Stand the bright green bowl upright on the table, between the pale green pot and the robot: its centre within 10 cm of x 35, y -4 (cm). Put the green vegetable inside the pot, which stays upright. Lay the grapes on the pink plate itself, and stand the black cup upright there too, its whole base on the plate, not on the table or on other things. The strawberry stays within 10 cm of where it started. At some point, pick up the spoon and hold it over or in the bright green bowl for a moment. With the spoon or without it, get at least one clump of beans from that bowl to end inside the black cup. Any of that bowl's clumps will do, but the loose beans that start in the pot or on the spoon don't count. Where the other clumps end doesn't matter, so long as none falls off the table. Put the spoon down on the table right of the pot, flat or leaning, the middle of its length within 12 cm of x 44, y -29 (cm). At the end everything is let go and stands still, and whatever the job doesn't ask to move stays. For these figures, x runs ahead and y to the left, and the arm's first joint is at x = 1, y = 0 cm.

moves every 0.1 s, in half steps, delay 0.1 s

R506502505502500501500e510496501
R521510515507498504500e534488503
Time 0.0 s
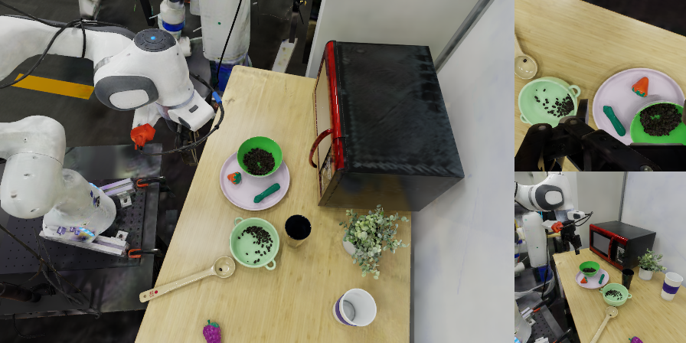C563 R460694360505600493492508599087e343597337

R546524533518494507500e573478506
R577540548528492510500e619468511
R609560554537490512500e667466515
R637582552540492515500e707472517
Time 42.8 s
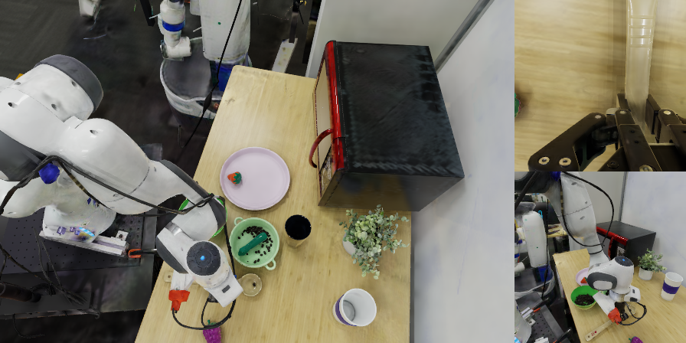C563 R474763287499600502508498600020e416607324

R497512487
R496510492
R498506493
R498502496
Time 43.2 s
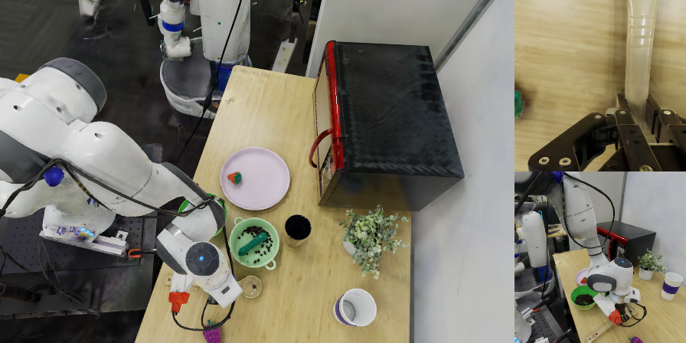C563 R474765286500600500507500600020e417608324

R498500496
R497500497
hold
hold
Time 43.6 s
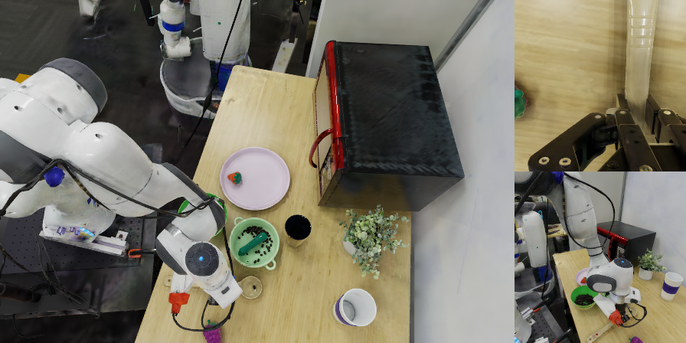C563 R474765285500600500507500600020e417608323

R497500500500500500514
R499500502502500501514
R499500502502500501514
R499500502500500500506
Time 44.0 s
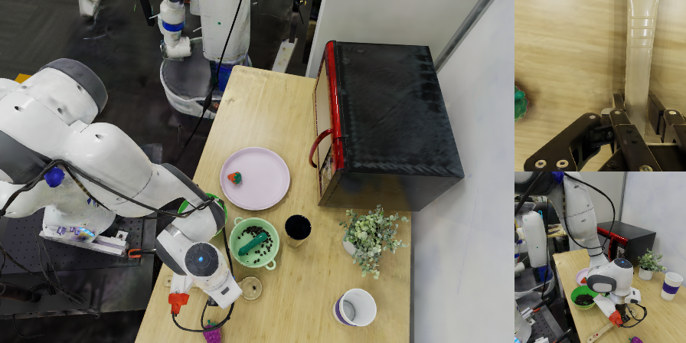C563 R474765285500600500507500600034e418608323

hold
R502498504
R502498504
R502498501
hold
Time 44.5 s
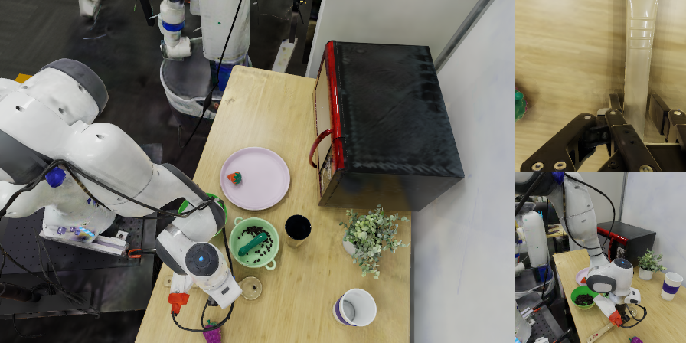C563 R474765285500600500507500600034e418608324

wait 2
R500470497
R500444497
R497428487500508500540
R491420482503514503540
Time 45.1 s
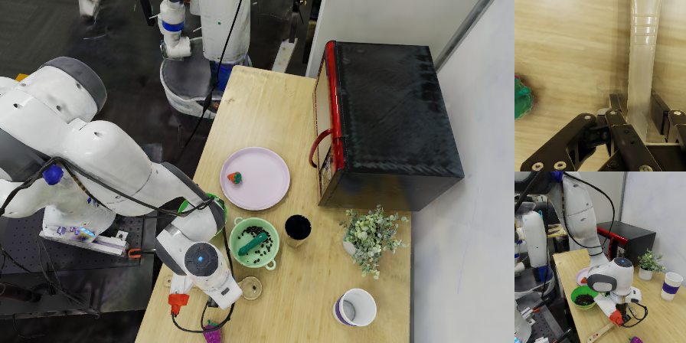C563 R475761283501600498507501600038e416606324

R485430474505530504538
R480442471505542504529
R481456463503550503520
R483466457502554504510
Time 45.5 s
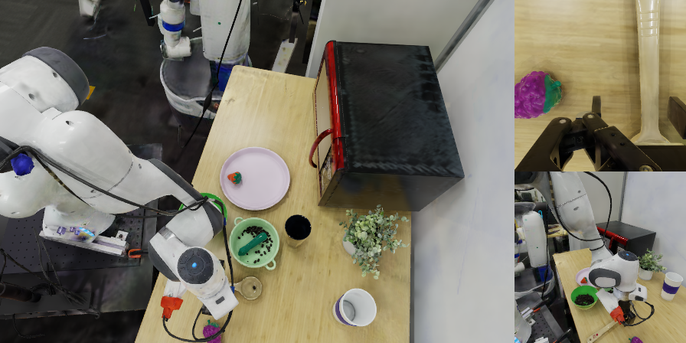C563 R474753277502600499524500597075e410603325

R484474453503554505500
R487478450503554505500
R488480449503556505500
R490482447503556505500
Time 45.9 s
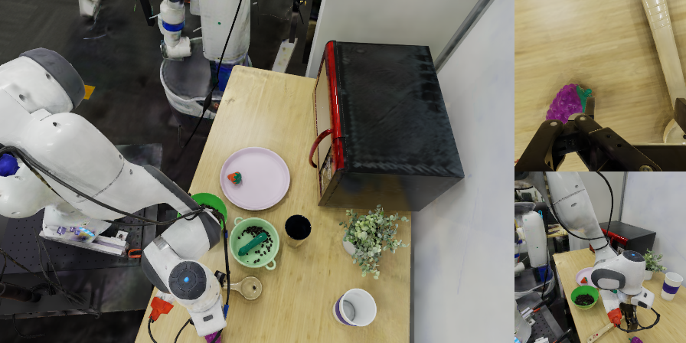C563 R472750269502600499548500588076e409602324

R491486448503556505500
R493490450505552504500
R495496465505538504500
R496500471503534505500
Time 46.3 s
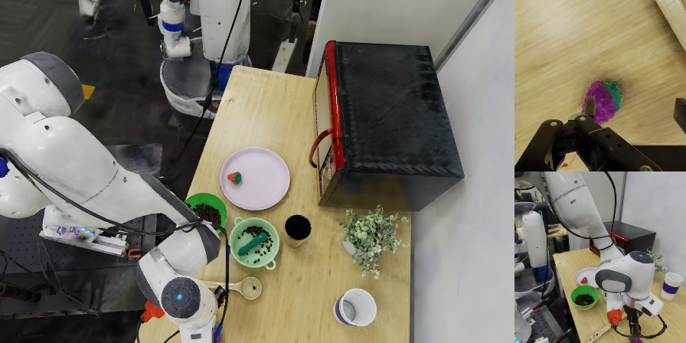C563 R471747262502600498566500575076e408602323

R496502473505532507500
R495502478505528507500
R495500478503526505500
R497500479503524505500
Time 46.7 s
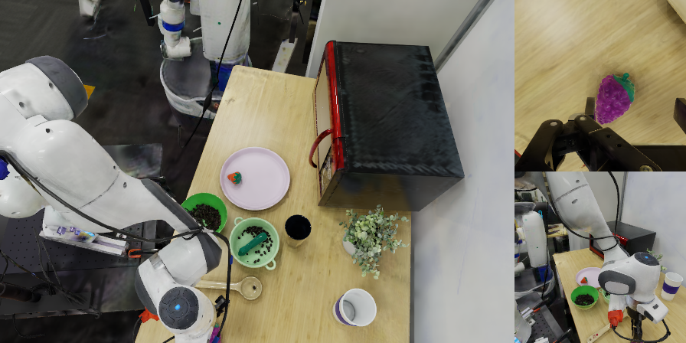C563 R470747257502600498576500565076e409603322

R495500481505522504500
R497502487506518505500
R496502486506518505500
R497502485503520505500
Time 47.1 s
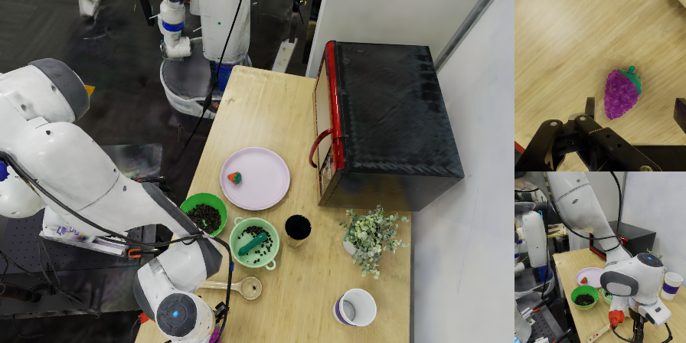C563 R470746255502600498580499560076e410603322

R496502486503518505500
R496502492503514505500
R495504496503510505500
R497504497506508505500
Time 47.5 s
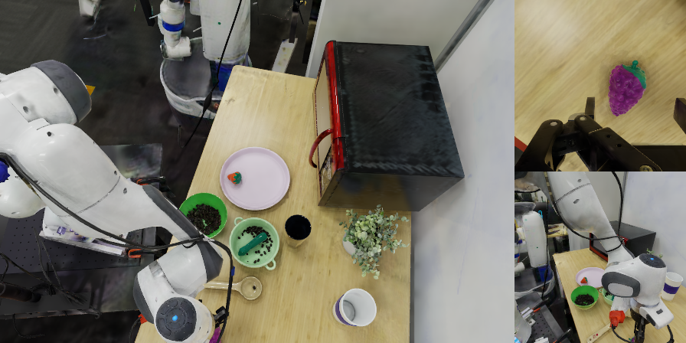C563 R470746253502600498583499555076e410604321

R497504500506506505500
R497504500505506504500
R498502499502504504500
hold
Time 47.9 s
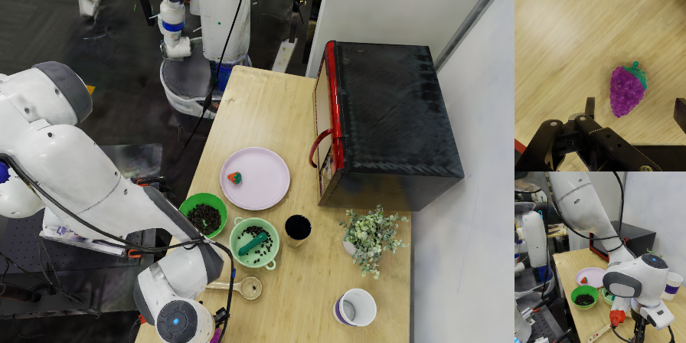C563 R469746253501600500584499554076e411604321

hold
hold
R501522498500512500500
R504542501500522500500
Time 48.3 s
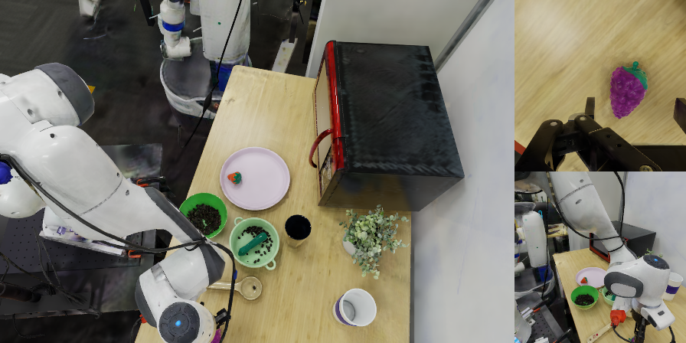C563 R469747253500600500586500552076e412605321

R506556499500522500500
R508562499498518499500
R511548493497512497500
R509540492495506496500
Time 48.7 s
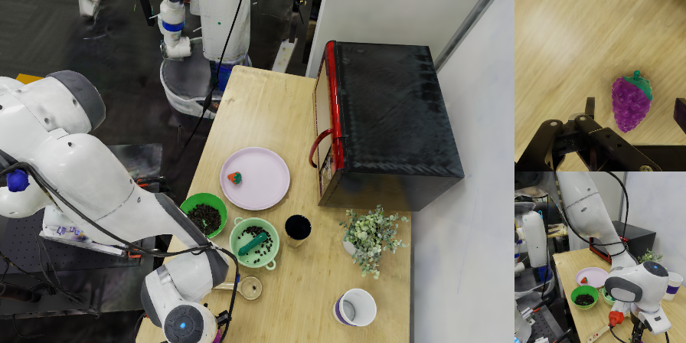C563 R469753254498600502590501544076e416607320

R511532491495504496500
R509524492495502496500
R509522492495502496500
R508522491495500493500
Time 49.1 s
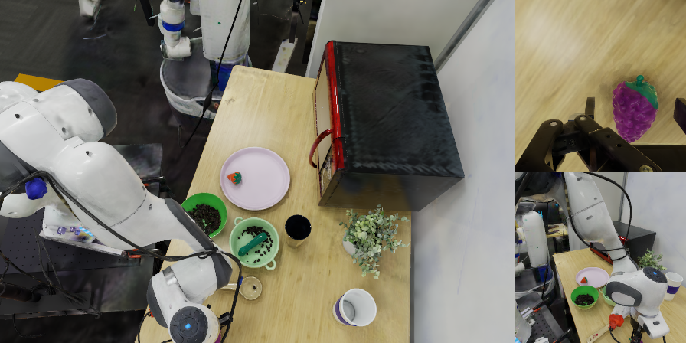C563 R469758254497600502591502542076e420611318

R508522491495500493500
R506522492495500493500
R506522492497498495500
R506518492497496495500
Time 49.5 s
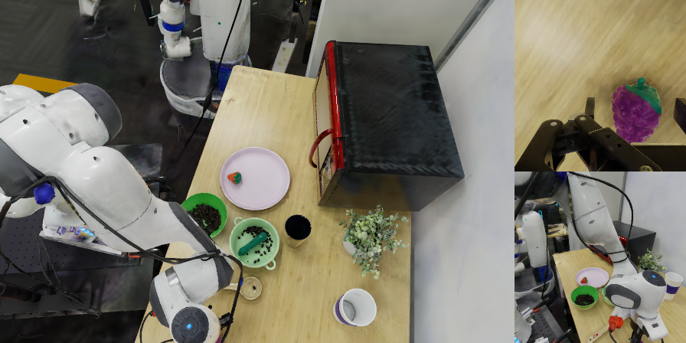C563 R469762254498600502592501540076e421612318

R505512491495496496500
R505506491494496495500
R505502491495496493500
R506500492495496493500
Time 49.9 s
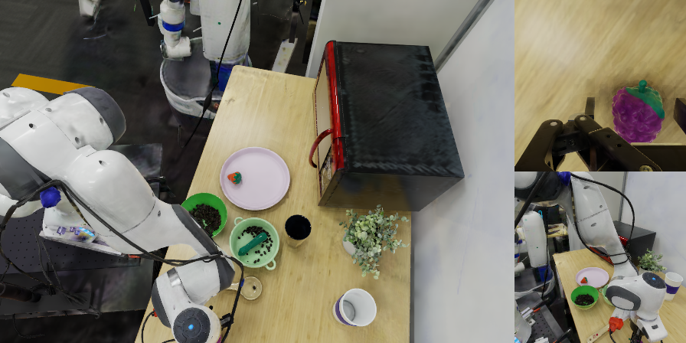C563 R469763254497600502592502540076e422613317

R505500494497496495500
R501500496495496496500
R498500499497496497460
R496502502498498499460
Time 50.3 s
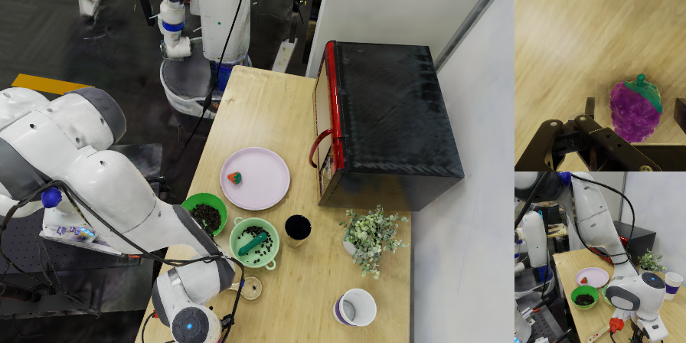C563 R471763253500600500591500541074e422613317

R495500503500500500460
R495500503500500500460
R497498503500500500460
R497498503500500500460
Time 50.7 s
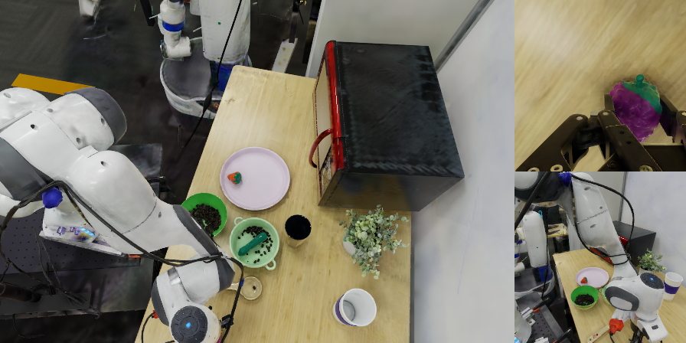C563 R470763253500600500591500542044e423613317

R497498503500500500460
R497498503500500500460
R497498503500500500460
R497498503
